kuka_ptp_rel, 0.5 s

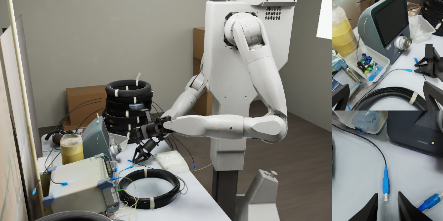R joints -13 -24 60 71 -39 -7 -16, 517 -11 34, 69 36 -62, 46 -89 -1, 25. L joints -17 30 -5 -110 7 20 34, 487 189 289, 63 -62 -47, -72 -69 -7, 89. Torso joints -100. Base. Camera 446 1632 935, -6 -94 -34, -100 6 0

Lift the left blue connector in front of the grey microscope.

R: PTP_REL {A1 -0.61, A2 0.86, A3 0.03, A4 -1.80, A5 0.10, A6 0.56, A7 0.49}
R: GRIP(26.2)
L: PTP_REL {A1 1.94, A2 1.42, A3 -1.30, A4 1.37, A5 0.00, A6 -0.54, A7 2.16}
L: GRIP(89.2)
